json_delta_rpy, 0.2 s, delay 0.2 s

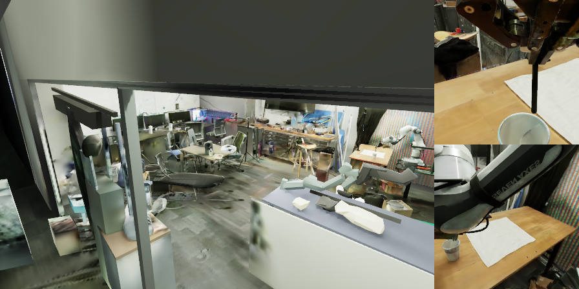R 567 315 212, 57 -35 -74, -52 -85 0, 5. Camera 66 5241 1471, 65 -70 -29, -73 -68 0

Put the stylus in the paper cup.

{"arm": {"position": {"x": 0.3, "y": 0.5, "z": -0.2}, "grip": 0.00}}
